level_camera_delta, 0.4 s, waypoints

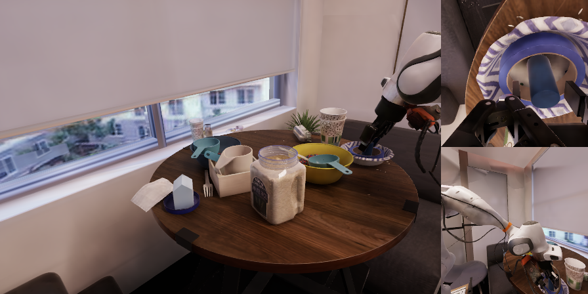R 442 343 766, -21 93 30, -83 0 -56, 53. Camera 393, -3 38 93, 100 7 0

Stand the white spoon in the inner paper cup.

R484443489500499499499
